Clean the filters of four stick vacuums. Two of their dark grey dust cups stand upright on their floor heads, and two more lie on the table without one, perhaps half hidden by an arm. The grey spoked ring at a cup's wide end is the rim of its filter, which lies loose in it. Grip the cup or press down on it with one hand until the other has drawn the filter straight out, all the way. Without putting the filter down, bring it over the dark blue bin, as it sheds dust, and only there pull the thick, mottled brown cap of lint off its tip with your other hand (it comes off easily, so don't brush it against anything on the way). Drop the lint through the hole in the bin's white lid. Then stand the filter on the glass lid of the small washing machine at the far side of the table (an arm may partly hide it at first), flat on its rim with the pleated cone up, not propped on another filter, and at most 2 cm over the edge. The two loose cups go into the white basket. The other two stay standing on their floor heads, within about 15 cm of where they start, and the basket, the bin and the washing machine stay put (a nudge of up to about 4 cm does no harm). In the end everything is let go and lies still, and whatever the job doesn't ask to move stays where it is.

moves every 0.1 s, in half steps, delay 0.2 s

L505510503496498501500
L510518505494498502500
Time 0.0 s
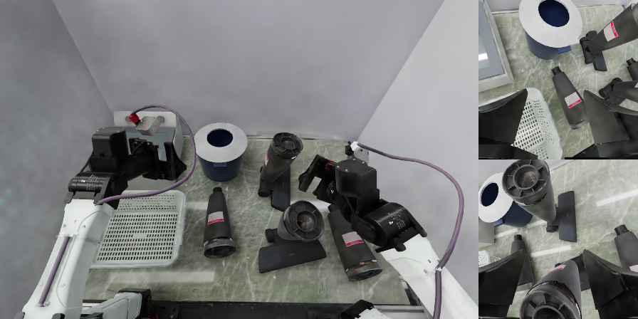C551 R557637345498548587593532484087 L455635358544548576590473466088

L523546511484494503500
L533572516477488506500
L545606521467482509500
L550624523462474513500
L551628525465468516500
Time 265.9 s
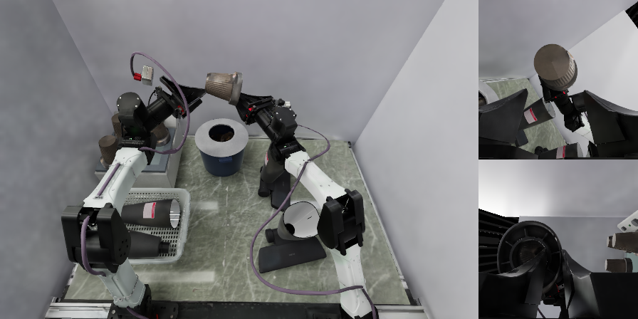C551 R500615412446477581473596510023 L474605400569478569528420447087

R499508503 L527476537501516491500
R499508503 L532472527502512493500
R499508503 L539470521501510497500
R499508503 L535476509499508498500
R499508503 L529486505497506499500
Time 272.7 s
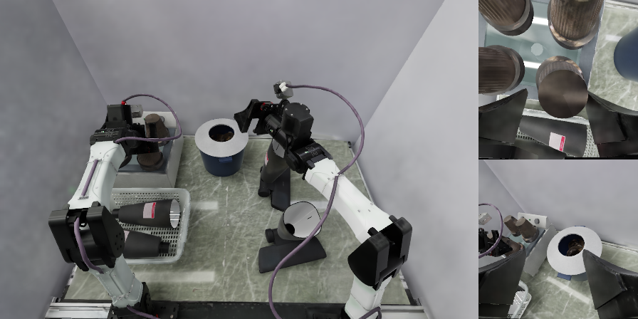C551 R509618394448502585580534549086 L417659392489572569599501516087

L504494507
R499496498 L504498507
R499494498 L502498506
R499494498 L499498504
R501494497
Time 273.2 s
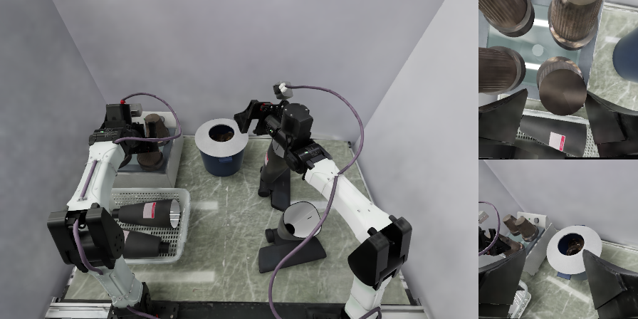C551 R509619394448503585580534548086 L417658392489571570599501516087

R499494498
R499494498
R499494498
R502494499
R502494499
R502494499 L503490495
R499494498 L503478490
R499494498 L505450477
R500494500 L505422465
R502494499 L509418451
R502494499 L510428437
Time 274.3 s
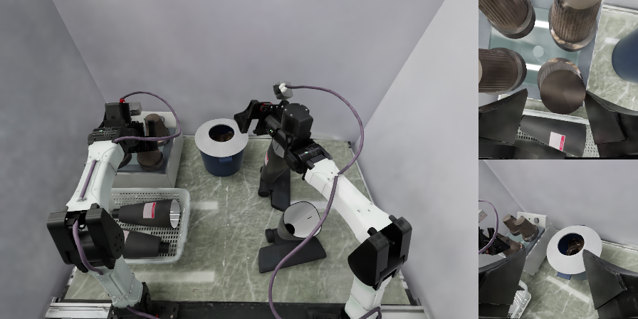C551 R509619394448503585581534548086 L417656392488570571599500516087

R500496500 L514456415494500500500
R499496498 L515478408491500499500
R499496498 L517494412491500499500
R500496500 L514510428489500498500
R502496499 L511518444489500498500
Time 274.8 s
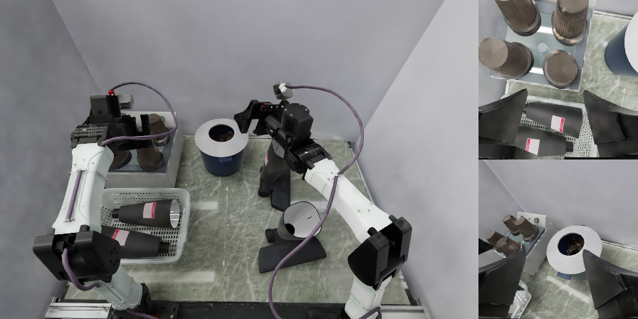C551 R509619394448503585580534548086 L418641382488567574599501516087

R502496499 L508522455489500498500
R500496500 L509526457487500498500
R499496498 L508520461489500499500
L507516466491500499500
L508516468493500498500
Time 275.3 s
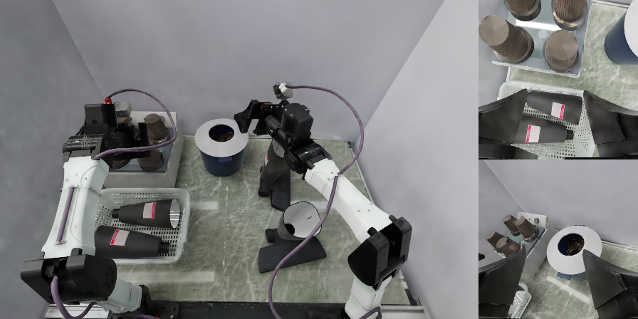C551 R509618394448503585580534548086 L420641373488568573599501515087

L506518475491500499500
L504518475491498499500
L505518477491498499500
L506520475491498499500
L505520477490500497500
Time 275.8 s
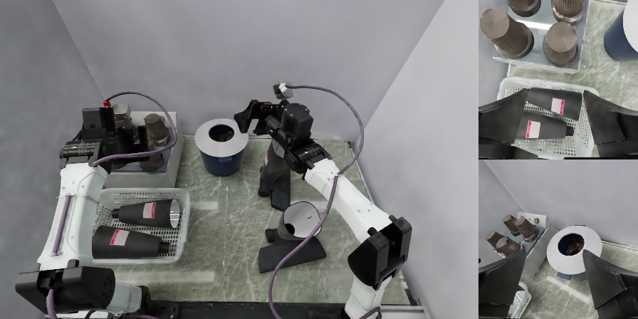C551 R509618394448503585580534548086 L420640369488567573599501515087

L504518482492500496500
L502518487492498496500
L502522489490498497500
L504520492490500497500
L504520492490500497500
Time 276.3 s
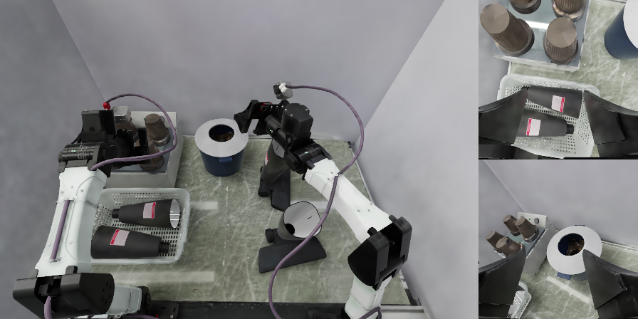C551 R509618394448503585580534548086 L421640367488567573599501515087

L502518493493500498500
L503516495493500498500
L501512497
L502506499
L501502502
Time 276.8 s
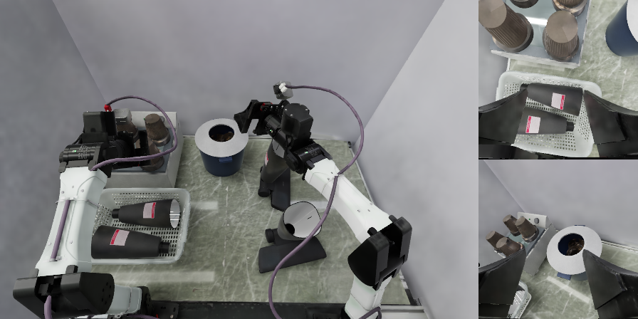C551 R509618394448503585580534548086 L421642366488569571599501515087

L501502504
L501502504
L501500504
L499500504
L499500504
L499500504
hold
L501496502
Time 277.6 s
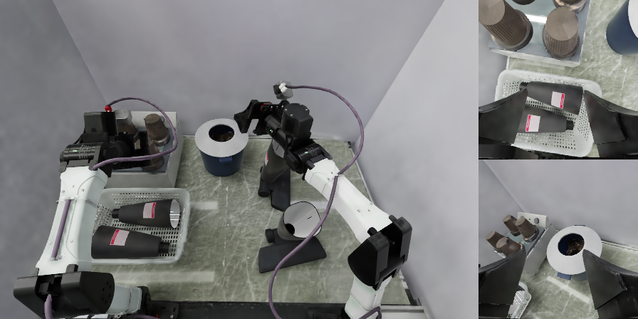C551 R509618394448503585580534548086 L421643366488570570599501515087

L501496502
L501496502
L501496502
L501496502
L501496502
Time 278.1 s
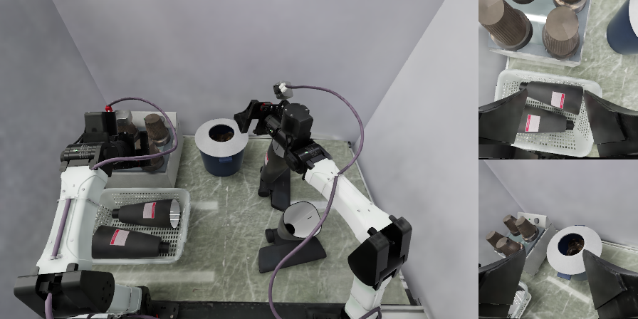C551 R509618394448503585580534548086 L421643366488571570599501515087

L501496502
L501496502
L501496502
L501496502
L501496502
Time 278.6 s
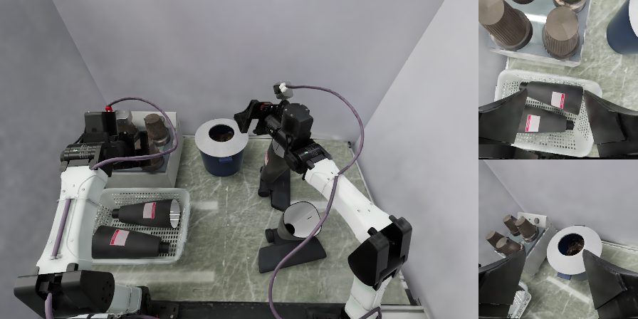C551 R509618394448503585580534549086 L421643366488571570599501515087

L501496502
hold
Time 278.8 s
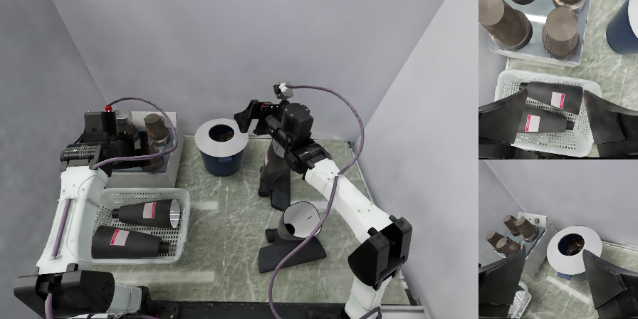C551 R509618394448503585580534549086 L421643366488571570599501515087

done
